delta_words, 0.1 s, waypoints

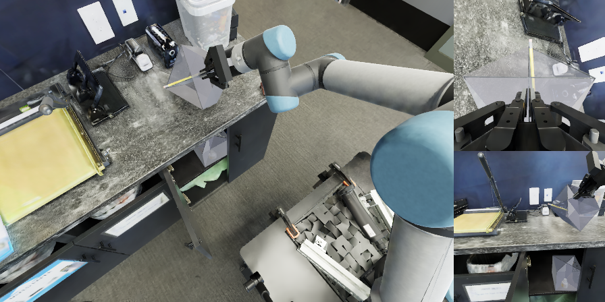R -70 572 559, -69 66 31, -30 -64 70, 3. Camera 1147, 0 89 45, 100 0 0

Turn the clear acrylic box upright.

R left 1 down 1 near 8 tipaway 9 ccw 4 tipright 4 close 3
